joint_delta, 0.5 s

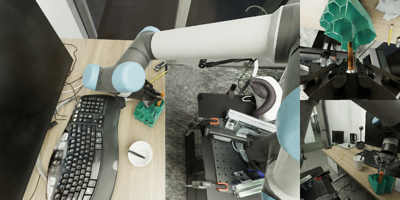R joints -203 -62 91 -81 -118 -31, 457 -173 137, -69 -22 -69, 31 -95 1, 14. Camera 458 156 727, 4 -46 -89, -100 -9 0

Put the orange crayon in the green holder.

R502519510473503505517
